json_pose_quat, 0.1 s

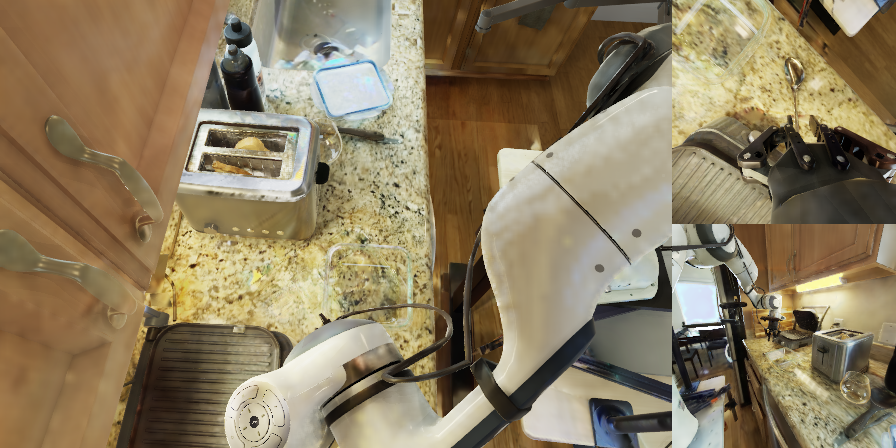R 477 353 81, -25 -10 -96, -66 75 9, 35. Camera 494 400 828, 4 -46 -89, -100 -9 0
{"arm": {"position": [0.477, 0.353, 0.081], "rotation": [0.133, 0.357, -0.925, 0.002], "gripper": 0.035}}

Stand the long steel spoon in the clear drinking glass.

{"arm": {"position": [0.471, 0.355, 0.036], "rotation": [0.129, 0.379, -0.916, 0.012], "gripper": 0.032}}
